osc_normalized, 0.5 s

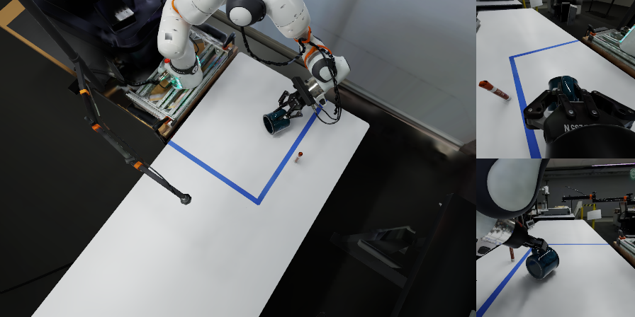R 477 51 114, -39 -71 -58, -88 47 1, 36. Camera 646 -521 1310, -16 24 -96, 82 57 0

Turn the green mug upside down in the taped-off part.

[0.008, 0.017, 0.007, -0.417, 0.224, -0.003, 0.19]
